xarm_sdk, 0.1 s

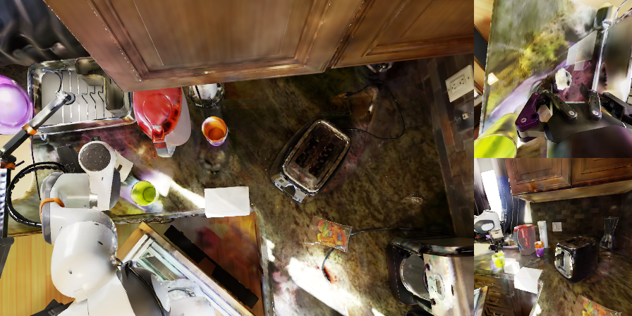R 187 492 65, -8 34 -94, 54 81 24, 72. Camera 306 18 1211, 14 12 -98, 64 -77 0
arm.set_servo_cartesian([187.0, 492.1, 64.8, 165.5, -14.2, 149.9])
arm.set_gripper_position(689)

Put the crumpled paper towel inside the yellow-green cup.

arm.set_servo_cartesian([184.5, 504.7, 30.1, 165.5, -14.5, 149.9])
arm.set_gripper_position(574)
